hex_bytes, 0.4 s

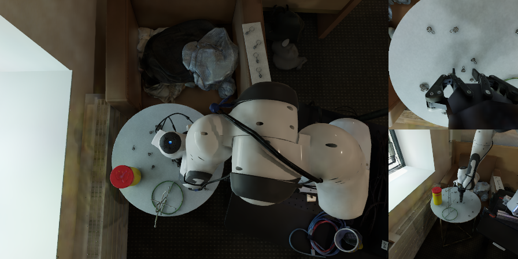R -68 1081 68, 2 100 -2, 23 -2 -97, 56. Camera 1011, 0 99 15, 100 0 0

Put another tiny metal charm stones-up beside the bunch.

8007FE8018007EE7FF5C2
